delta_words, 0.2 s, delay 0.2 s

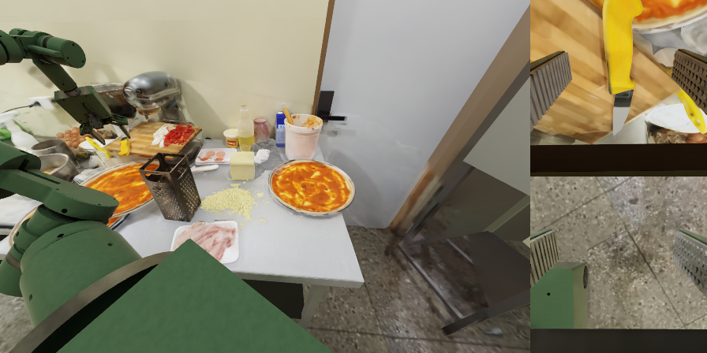R 540 589 -46, 18 95 24, 83 -1 -56, 85. L -593 322 656, -13 91 40, -88 8 -46, 79. Base. Head 35 38. Camera 504, 0 62 79, 100 1 0

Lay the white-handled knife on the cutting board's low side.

R right 0 L right 44 up 11 near 4 tipnear 2 ccw 10 tipright 4 open 1 B500500500 E499499
